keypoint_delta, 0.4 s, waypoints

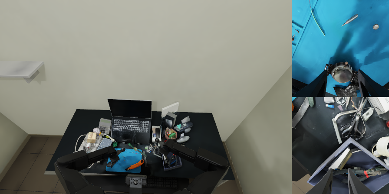R 125 1109 449, -14 98 11, 64 0 76, 22. L -288 1230 434, 1 100 0, 51 -1 -86, 45. Camera 1257, -1 72 69, 100 2 0

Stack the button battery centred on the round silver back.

R500500500497500497503500504 L536461497501500497497499506
